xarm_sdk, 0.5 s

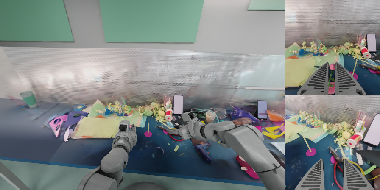R 412 -164 80, 67 38 -64, 50 -87 0, 58. L 383 96 131, 93 -6 -37, -7 -100 0, 18. Base. Camera -117 25 636, 87 0 -50, 0 -100 0
right.set_servo_cartesian([411.8, -164.2, 79.9, -179.9, -50.4, 29.9])
right.set_gripper_position(413)
left.set_servo_cartesian([383.4, 96.1, 131.2, -179.7, -68.2, -4.3])
left.set_gripper_position(127)
base.move(0.0, 0.0, 0.0)

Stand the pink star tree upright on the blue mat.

right.set_servo_cartesian([411.7, -164.1, 79.9, -179.9, -50.4, 29.9])
right.set_gripper_position(421)
left.set_servo_cartesian([324.2, 89.5, 101.1, -180.3, -67.8, -2.6])
left.set_gripper_position(136)
base.move(-0.1, 0.1, 0.0)
